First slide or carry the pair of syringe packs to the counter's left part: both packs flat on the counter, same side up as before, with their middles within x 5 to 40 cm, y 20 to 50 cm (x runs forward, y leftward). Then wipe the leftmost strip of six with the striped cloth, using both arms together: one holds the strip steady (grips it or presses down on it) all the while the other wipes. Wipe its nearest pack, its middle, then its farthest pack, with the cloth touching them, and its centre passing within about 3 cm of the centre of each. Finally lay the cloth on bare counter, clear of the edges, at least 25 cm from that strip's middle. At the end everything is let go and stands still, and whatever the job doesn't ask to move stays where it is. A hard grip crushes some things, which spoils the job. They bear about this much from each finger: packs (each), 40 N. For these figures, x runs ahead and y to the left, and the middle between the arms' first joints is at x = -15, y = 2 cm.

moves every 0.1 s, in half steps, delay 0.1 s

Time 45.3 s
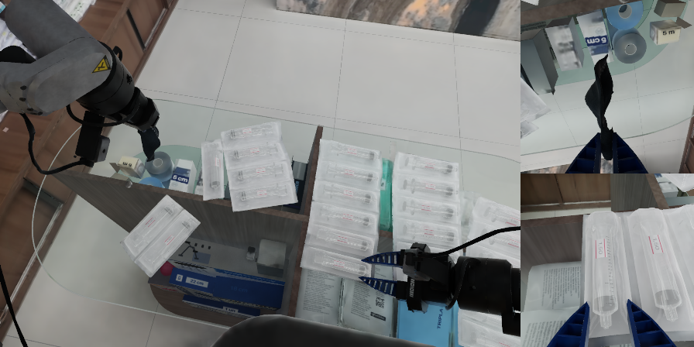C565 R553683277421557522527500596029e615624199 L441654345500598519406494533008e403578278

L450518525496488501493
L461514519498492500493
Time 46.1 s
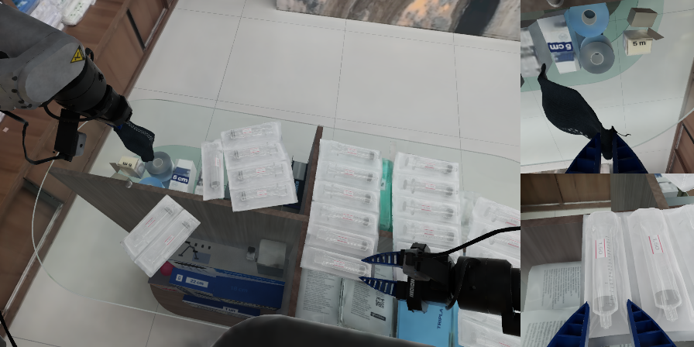C565 R553683277421557522527500596029e615624199 L423664352499599517404494527008e403583279

L476538513
L481542516
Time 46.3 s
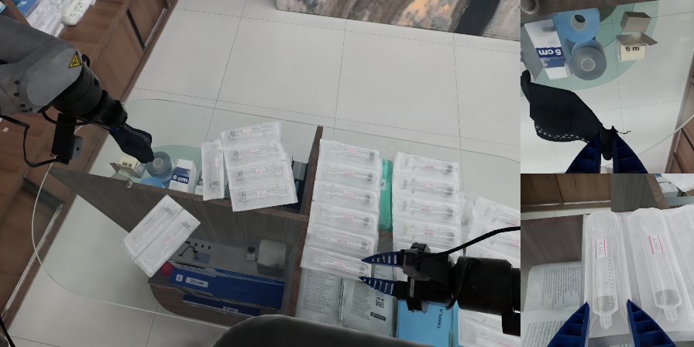C565 R553683277421557522527500596029e615624199 L419669353499599517404494527008e403586280

L480542510
L488530509
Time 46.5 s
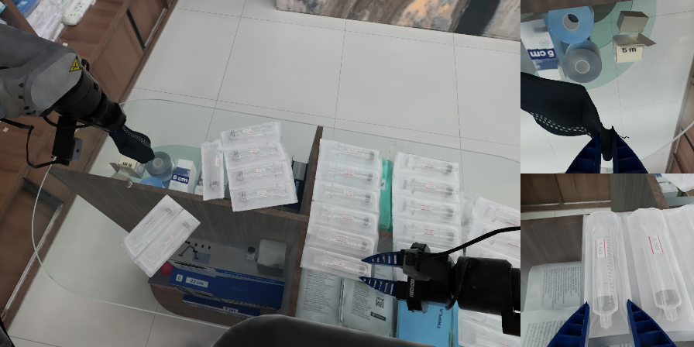C565 R553683277421557522527500596029e615624199 L417673354499599517404494527008e404588280

L490522510
L490518510
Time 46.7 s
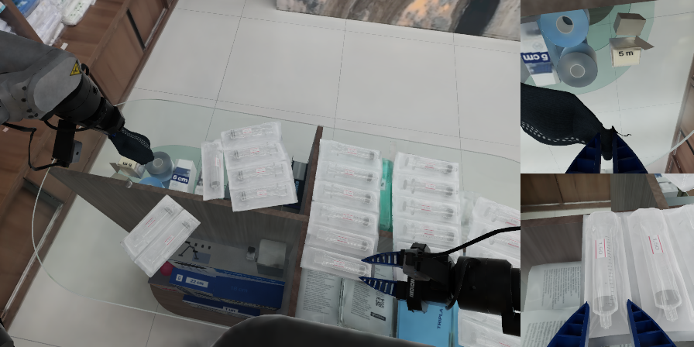C565 R553683277421557522527500596029e615624199 L416676354498599516404494527008e404589281

L490514508
L493510508
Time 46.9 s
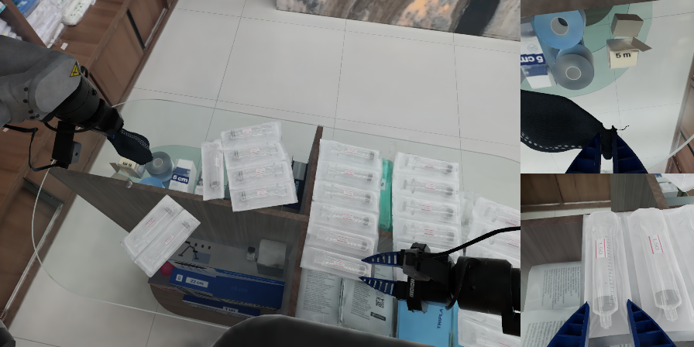C565 R553683277421557522527500596029e615624199 L414678355498599516404494527008e404590281

L498508509
L498506509
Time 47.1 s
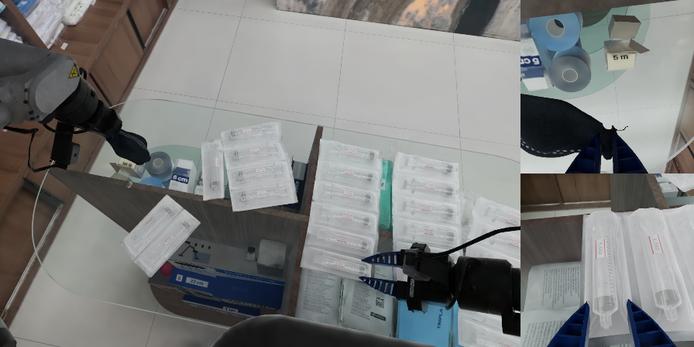C565 R553683277421557522527500596029e615624199 L413679355498599516404494527008e405591281

L498506509
L496506511
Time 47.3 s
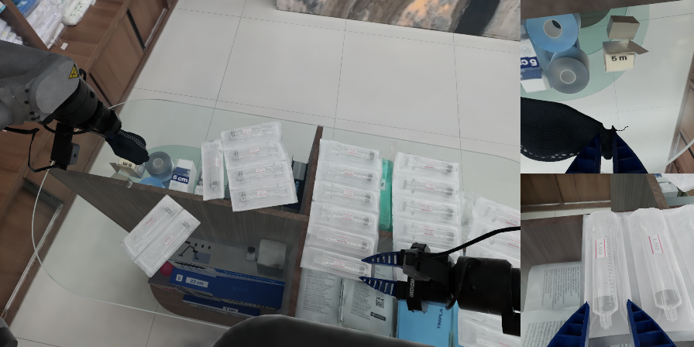C565 R553683277421557522527500596029e615624199 L412680355498599516404494527008e405592282

L500504510
L504500507
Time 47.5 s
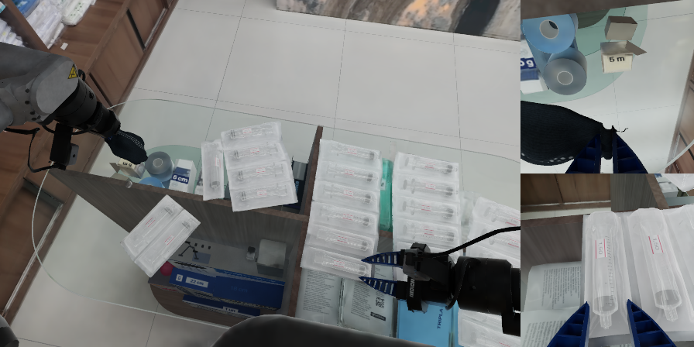C565 R553683277421557522527500596029e615624199 L411681356498599516404494526008e405593282

L508498507
L508496507
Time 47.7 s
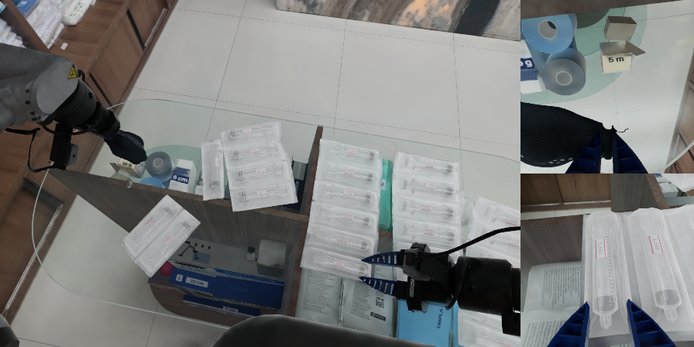C565 R553683277421557522527500596029e615624199 L411681356498599516404494526008e405593282

L508496507
L508496507
L505496505
L505498503
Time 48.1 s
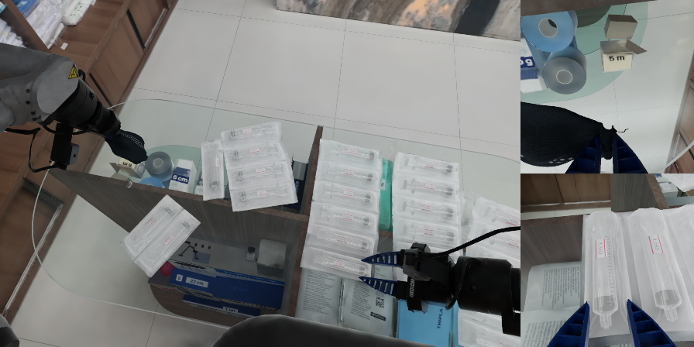C565 R553683277421557522527500596029e615624199 L411681356498599517404494527008e405593282

L502498502
hold
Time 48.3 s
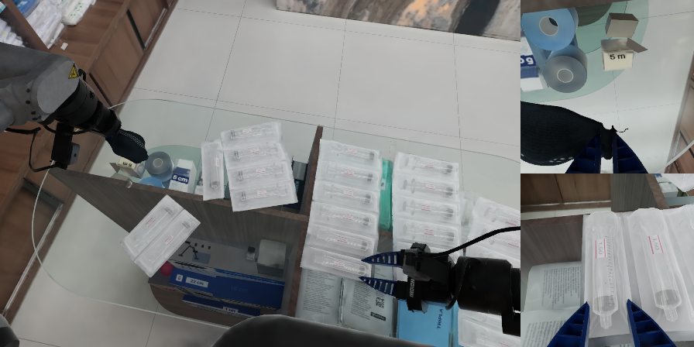C565 R553683277421557522527500596029e615624199 L412681356499599517404494527008e405593282

hold
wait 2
R500500500500500500515 L500500500500500500524
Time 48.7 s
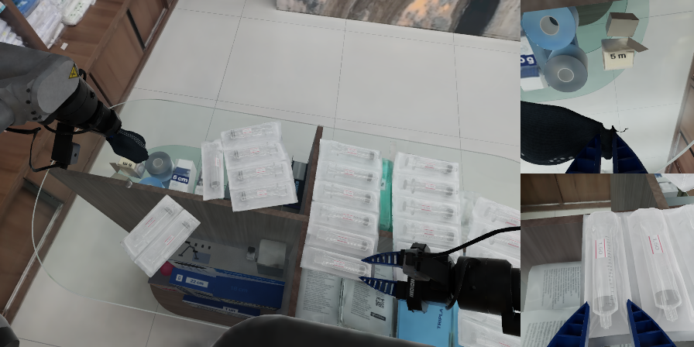C565 R553683277421557522527500596029e615624199 L412681356499599517404494527008e405593282

R500500500500500500515 L500500500500500500524
R500500500500500500513 L500500500500500500518
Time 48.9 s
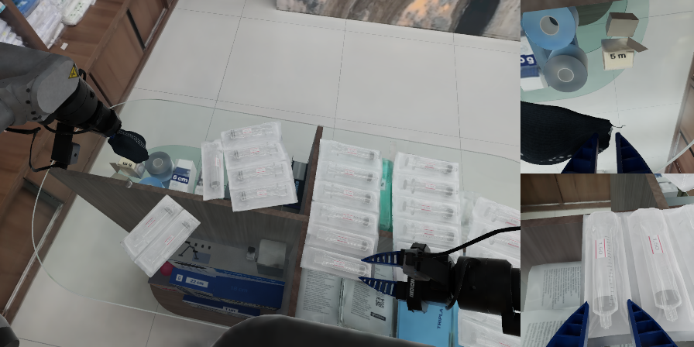C565 R553683277421557522527500596036e615624199 L412681356499599517404494527021e405593282

hold
hold
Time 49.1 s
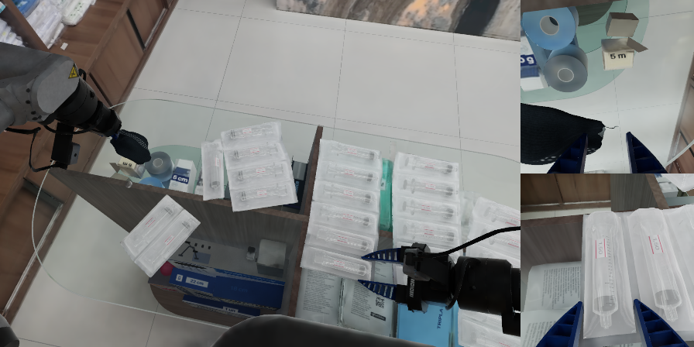C565 R553683277421557522527500596043e615624199 L412681356499599517404494527031e405593282

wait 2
R516466497 L504460499
R531432491 L510420498
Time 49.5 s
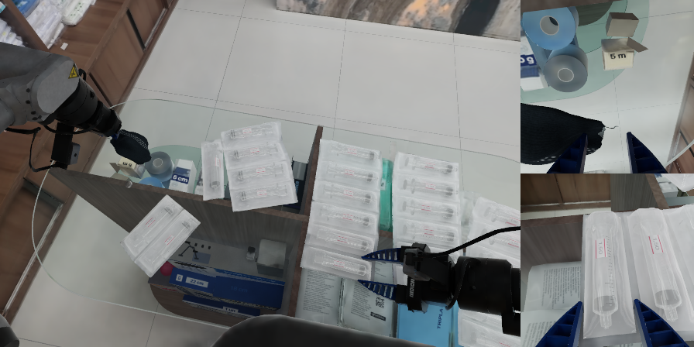C565 R553681277421557522527500596043e615623199 L412680356499599517404494527031e405592282

R541418491 L511400504502500502506
R540420487 L513400501500500502506
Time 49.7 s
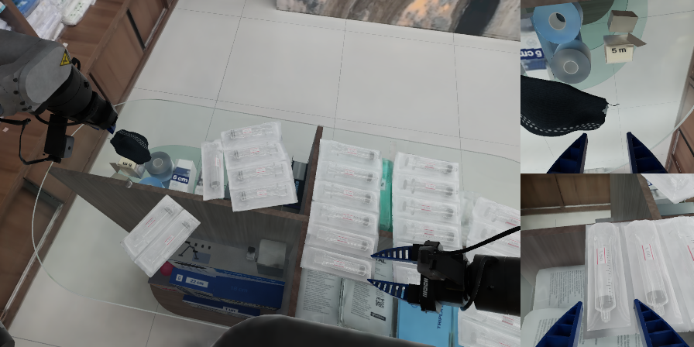C565 R557671276421557522527500596043e618617197 L413668356499599517404494526034e404587281

R525454493 L508442500
R510488498 L502482502
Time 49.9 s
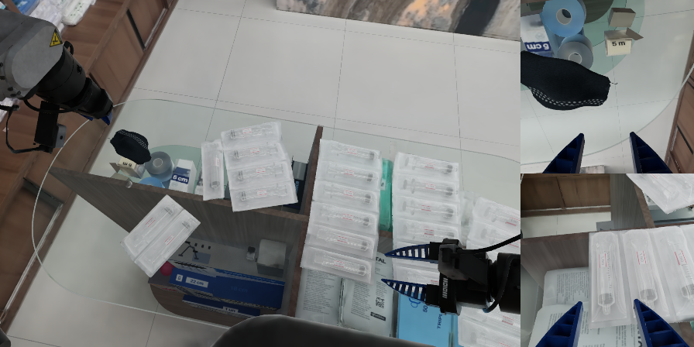C565 R560666276421557522527500596043e619614196 L415662356499599517404494526036e404584280

L495502497
L496502499
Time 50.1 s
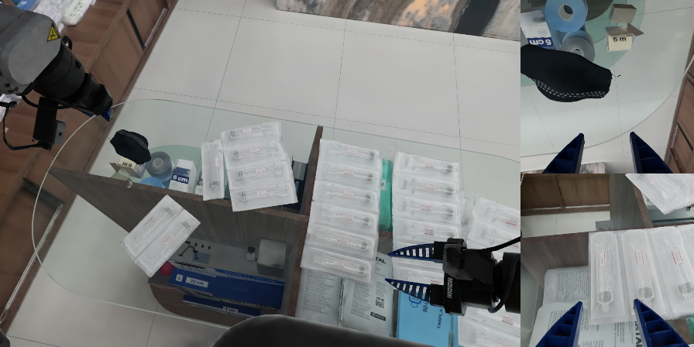C565 R560666276421557522527500596043e619613196 L415660356499599517404494527036e404584280

L496502499
L496502499
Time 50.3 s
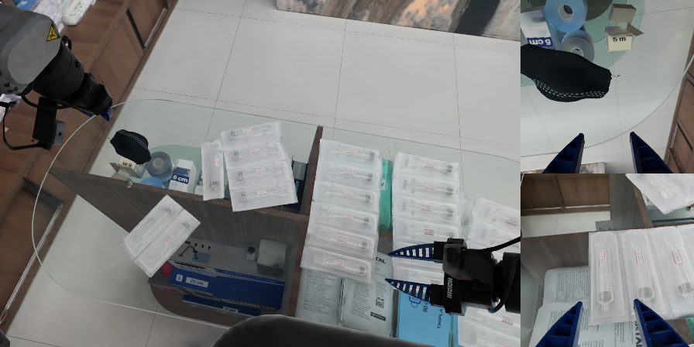C565 R560666276421557522527500596043e619613196 L415660356499598517404494526036e404584280

hold
hold
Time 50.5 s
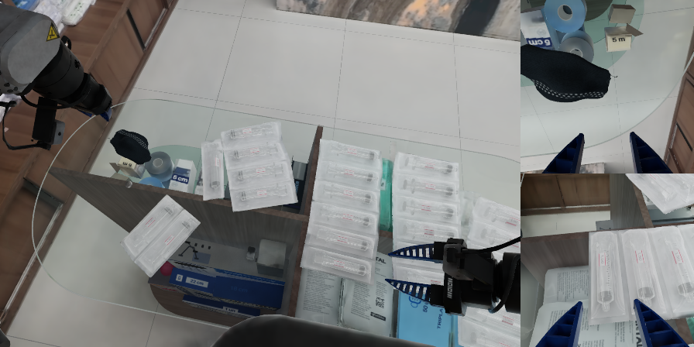C565 R560666276421557522527500596043e619613196 L415660356498599517404494526036e404584280

hold
hold
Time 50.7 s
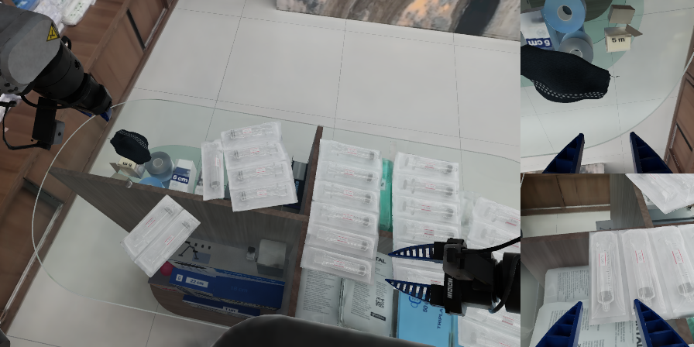C565 R560666276421557522527500596043e619613196 L415661356498599517404494526036e405584280

hold
hold
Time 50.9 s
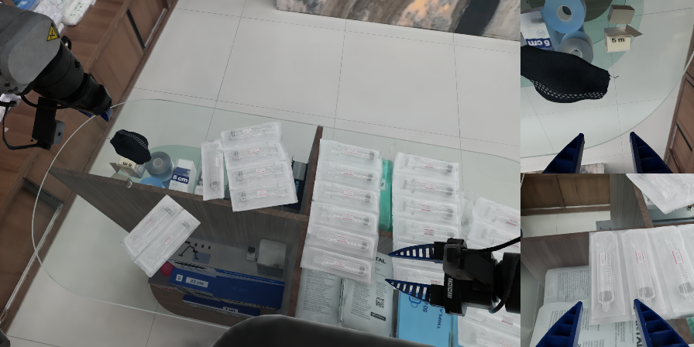C565 R560666276421557522527500596043e619613196 L414661356498599517404494526036e405584280

hold
hold
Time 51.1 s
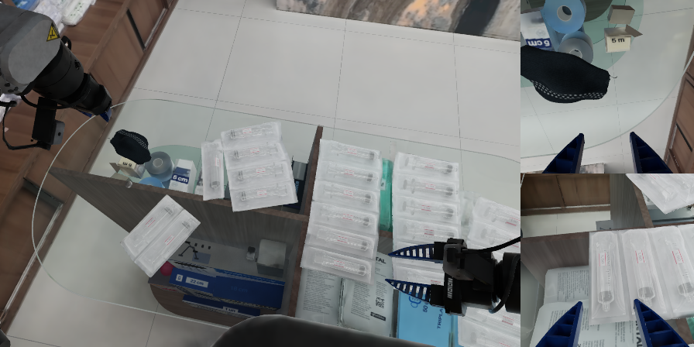C565 R560666276421557522527500596043e619613196 L414661356498599517404494526036e405584280

hold
hold
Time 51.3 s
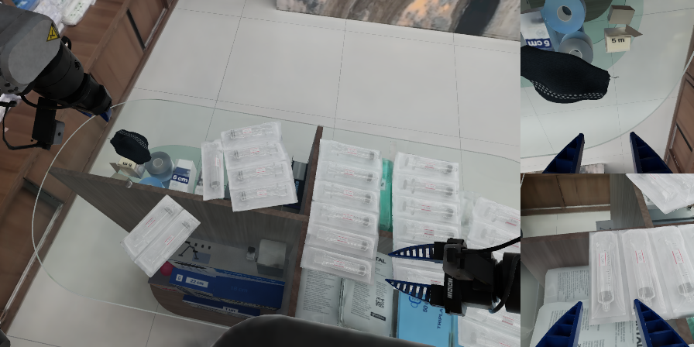C565 R560666276421557522527500596043e619613196 L414661356498599517404494526036e405584280

hold
hold
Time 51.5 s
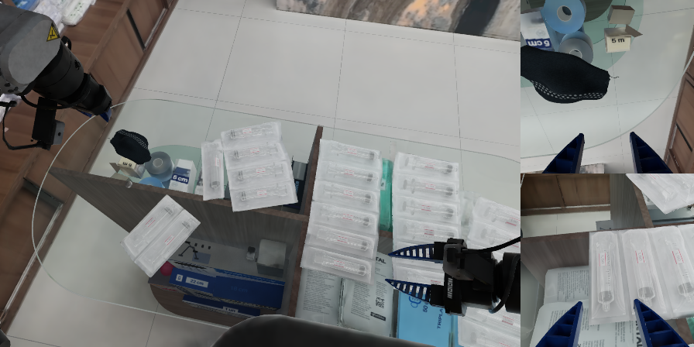C565 R560666276421557522527500596043e619613196 L414661356498599517404494526036e405584280

done
